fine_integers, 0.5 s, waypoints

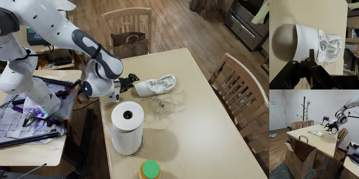R 547 75 136, 61 54 -58, 55 24 80, 55. Camera 551 -534 938, -1 57 -82, 100 0 -1
54652,7498,13634,12684,22199,12455,5502

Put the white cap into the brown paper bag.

54853,7364,11468,13179,21483,12846,5552
